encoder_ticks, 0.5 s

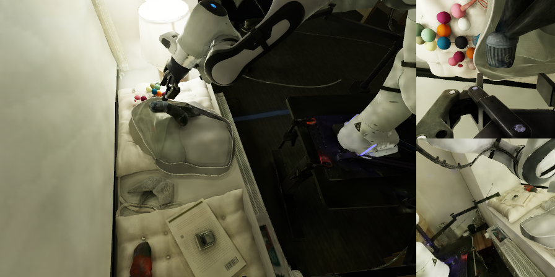R joints -20 29 10 -104 -2 165 -22, 766 -139 212, 53 -3 -85, -14 98 -12, 65. Camera 632 432 756, -3 -55 -84, -100 5 0
1819,2377,2163,861,2024,3929,1800,65

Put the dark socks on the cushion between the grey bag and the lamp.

1810,2361,2165,847,2040,3908,1820,65
